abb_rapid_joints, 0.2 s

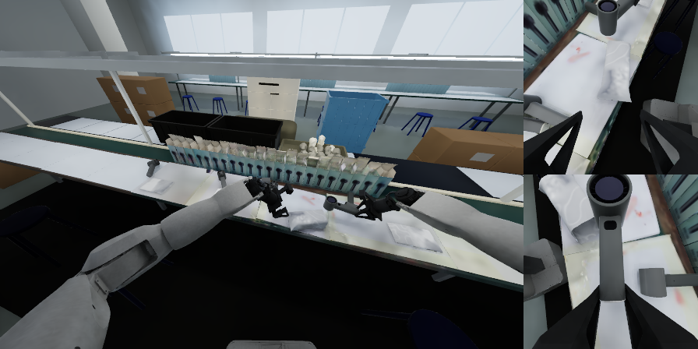R joints -51 -72 71 84 -37 -19 49, 596 -418 110, 26 49 -83, 89 -46 1, 33. L joints 51 35 -66 -93 30 43 40, 593 -43 152, 11 -64 -76, -98 -19 1, 89. Torso joints -307. Base. Camera 155 61 724, 77 0 -64, 1 -100 1
T_ROB_R: MoveAbsJ [-51.4,-71.8,71.3,84.3,-37.0,-18.6,49.4], vmax, fine, tool0;
T_ROB_R: g_MoveTo 32.9;
T_ROB_L: MoveAbsJ [50.8,35.3,-65.8,-93.4,29.8,43.3,40.1], vmax, fine, tool0;
T_ROB_L: g_MoveTo 88.8;
Set_torso [-307.4];
Set_base [0.0,0.0,0.0];

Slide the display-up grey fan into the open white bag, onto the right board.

T_ROB_R: MoveAbsJ [-51.5,-72.8,72.2,83.0,-34.7,-13.0,54.0], vmax, fine, tool0;
T_ROB_R: g_MoveTo 0.0;
T_ROB_L: MoveAbsJ [53.3,33.1,-69.8,-90.7,30.6,41.5,39.8], vmax, fine, tool0;
